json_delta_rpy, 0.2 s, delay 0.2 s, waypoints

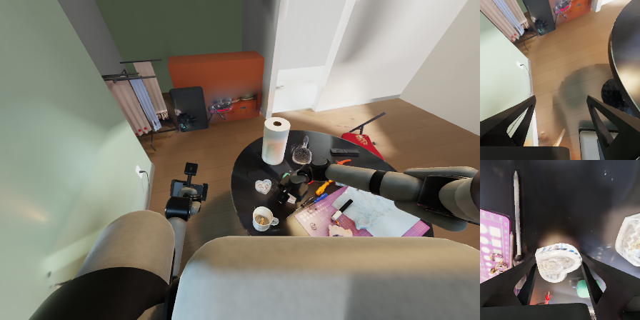R 465 -163 17, -1 0 -100, 68 74 0, 69. L 457 269 105, 76 14 -64, 0 -98 -21, 89. Base. Camera 62 61 668, 70 1 -72, 1 -100 -1

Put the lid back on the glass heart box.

{"right": {"position": {"x": 3.0, "y": 8.6, "z": 46.7}, "rotation": {"roll": -0.5, "pitch": 0.3, "yaw": 0.0}, "grip": 0.70}, "left": {"position": {"x": 0.1, "y": -0.3, "z": 0.0}, "rotation": {"roll": -0.2, "pitch": 0.0, "yaw": 0.0}}}
